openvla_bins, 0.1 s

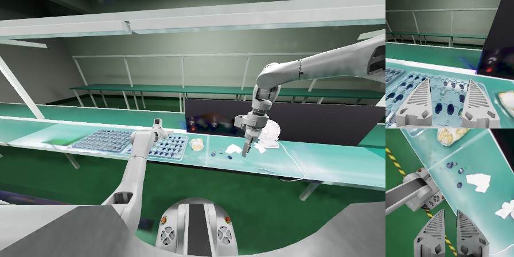R 300 137 628, 0 87 50, 67 -37 64, 38. L -218 27 877, -1 -4 100, 100 -2 1, 119. Base. Camera 570, 0 -87 -50

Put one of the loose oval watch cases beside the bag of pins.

128 128 128 128 128 128 84 128 128 128 128 128 128 253 132 129 128
